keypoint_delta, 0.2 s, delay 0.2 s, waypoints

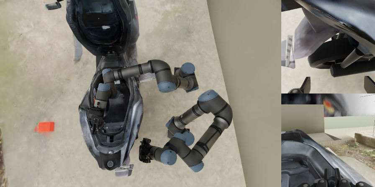R -303 1061 -56, -21 17 -96, -98 1 21, 14. L 2 1128 -168, -48 88 2, 3 0 100, 87. Camera 2047, 0 98 19, 100 0 0

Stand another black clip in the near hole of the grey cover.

R500486505504499499495498501
